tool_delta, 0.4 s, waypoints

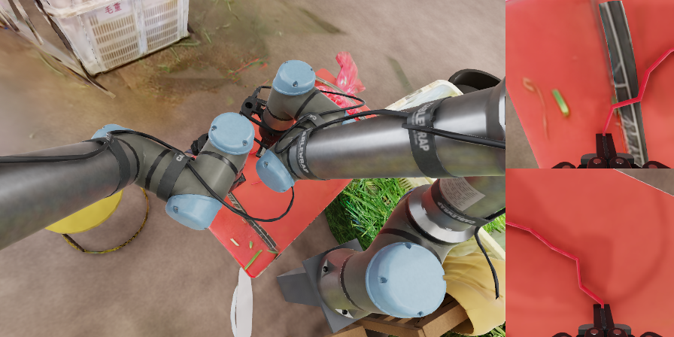R 156 688 370, -1 100 0, 39 0 92, 2. L 33 688 231, -1 100 0, 90 0 44, 1. Camera 1075, 16 90 41, 98 -18 0

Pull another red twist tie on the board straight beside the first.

R496503489500500499498 L500500490499500502499
